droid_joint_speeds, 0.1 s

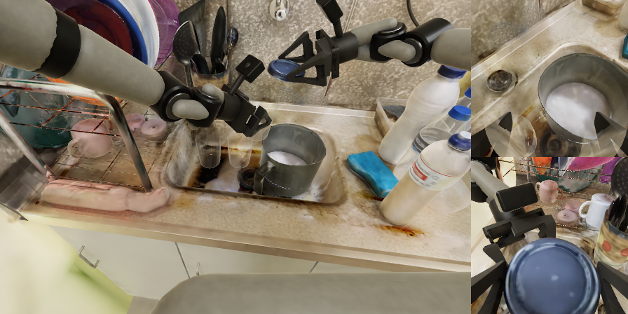R joints -72 46 -66 -74 65 -9 -72, 557 -61 239, -5 94 -33, 100 6 3, 82. L joints -99 33 -114 -92 95 -14 -9, 529 1 136, 51 -69 -51, -82 -58 -3, 75. Torso joints 602. Base. Camera 65 60 462, 70 -2 -72, -1 -100 1

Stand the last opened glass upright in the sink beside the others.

[0.00, 0.00, 0.00, 0.00, 0.00, 0.00, 0.00, 0.24, -0.19, 0.28, -0.29, -0.61, 0.34, -0.08, 0.79, 0.39, 0.000, 0.000, 0.000, 0.00]
